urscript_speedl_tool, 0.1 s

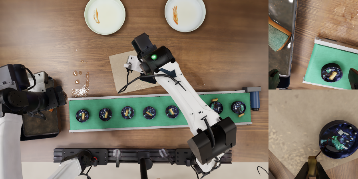R 62 694 83, 0 100 0, 27 0 96, 9. L -301 611 -32, 0 100 -1, 95 0 31, 82. Camera 749, 0 100 1, 100 0 0

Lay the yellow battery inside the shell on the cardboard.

speedl(in_tool([0.014, 0.106, 0.037, -0.03, -0.02, -1.11]), a=5) # right
rq_move(250) # right
speedl(in_tool([0.000, 0.000, 0.000, 0.00, 0.00, 0.00]), a=5) # left
rq_move(30) # left
